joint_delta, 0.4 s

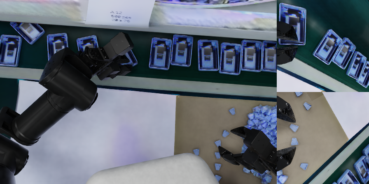R joints 54 -34 -22 -149 9 45 56, 209 -268 39, 29 41 -87, 82 -58 0, 60. L joints -24 29 -36 -121 -2 81 -44, 439 71 47, 28 -45 -85, -85 -52 0, 13. Camera 185 18 953, 17 1 -98, 7 -100 0

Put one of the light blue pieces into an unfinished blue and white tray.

R486486497514492494514469 L506501501502499494502499
